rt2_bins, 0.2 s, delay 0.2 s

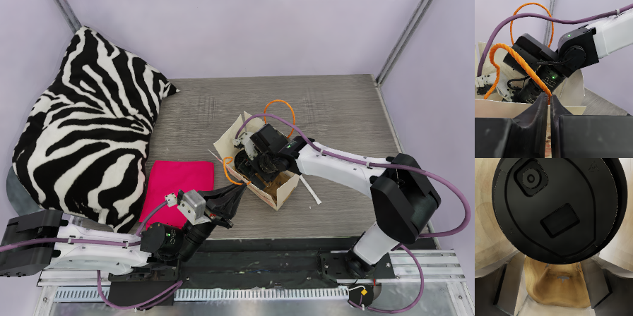R 264 -44 82, 30 36 -88, 77 -64 0, 66. L 138 22 293, 69 -62 36, -71 -68 19, 3. Camera -110 15 856, 50 2 -87, -1 -100 -3

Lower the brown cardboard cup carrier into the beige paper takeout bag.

0 127 128 128 128 128 128 63 128 128 128 128 128 129 255
